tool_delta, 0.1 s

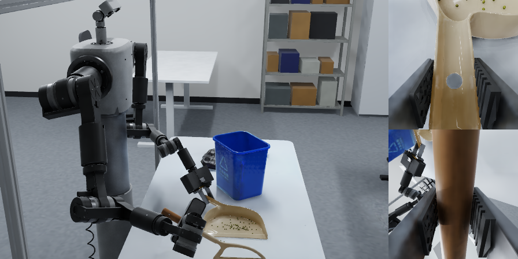R -34 782 1253, -13 54 83, -47 70 -53, 24. L 64 942 1693, 48 76 -44, -68 1 -73, 29. Camera 991, 0 34 94, 100 0 0

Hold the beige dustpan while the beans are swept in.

R500499502499499500476 L497495498500499500497
